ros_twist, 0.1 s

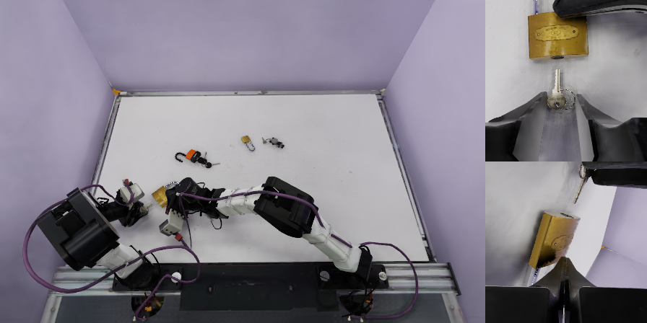R 269 276 32, 19 83 -53, 11 52 85, 0. L 220 353 31, 53 -62 -58, -78 -62 -6, 29. Camera -156 7 953, 51 1 -86, 0 -100 -2

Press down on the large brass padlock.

right_twist: {linear: {x: -0.003, y: 0.001, z: 0.003}, angular: {x: 0.00, y: 0.00, z: 0.00}}
right_gripper: {position: 0.000}
left_twist: {linear: {x: 0.000, y: 0.000, z: 0.000}, angular: {x: 0.00, y: 0.00, z: 0.00}}
left_gripper: {position: 0.000}
